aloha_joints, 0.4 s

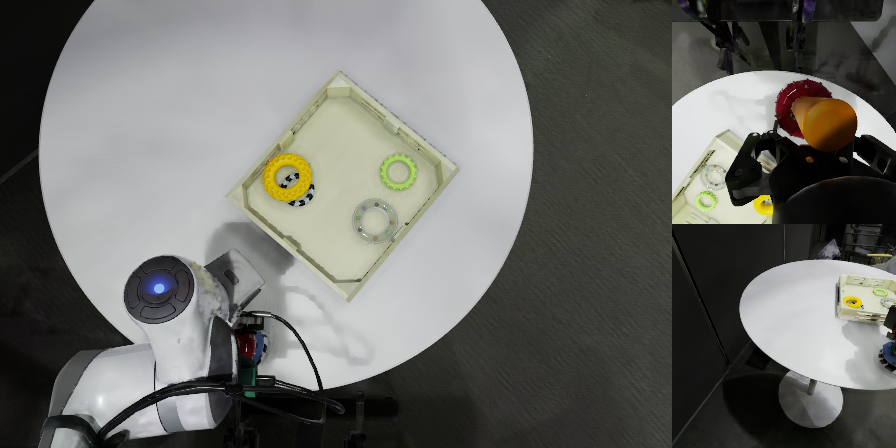R joints 7 10 4 -140 1 140 11, 427 89 101, -18 -2 -98, 0 100 -2, 83. Camera 496 -78 963, 12 0 -99, 4 -100 0
[0.129, 0.166, 0.067, -2.450, 0.023, 2.437, 0.192, 0.94]

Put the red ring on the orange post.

[0.125, 0.200, 0.066, -2.457, 0.026, 2.474, 0.179, 0.49]
